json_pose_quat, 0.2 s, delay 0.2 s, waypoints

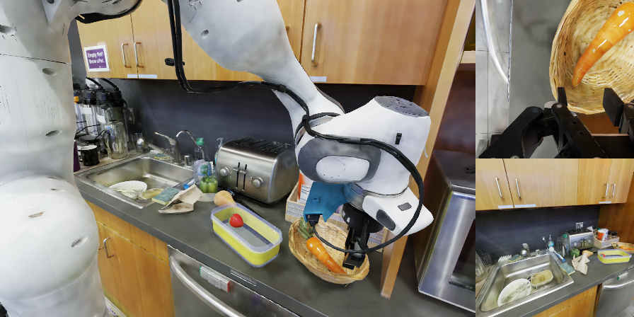R 400 -355 117, 24 7 -97, 96 10 25, 44. Camera -80 -370 483, 79 51 -33, 54 -84 1
{"arm": {"position": [0.400, -0.355, 0.117], "rotation": [0.065, 0.661, 0.739, 0.108], "gripper": 0.044}}

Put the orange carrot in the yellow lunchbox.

{"arm": {"position": [0.427, -0.314, 0.122], "rotation": [0.037, 0.785, 0.616, 0.057], "gripper": 0.053}}
